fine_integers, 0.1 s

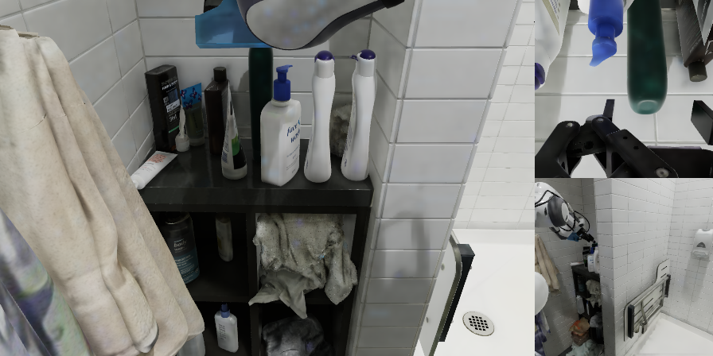R 815 336 364, 70 -23 -67, 31 95 0, 74. Camera 135 471 522, 83 -18 -53, -22 -98 -1
81525,33557,36395,3597,22889,-1580,7370

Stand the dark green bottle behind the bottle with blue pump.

82698,33085,35192,3607,22892,-1588,7352
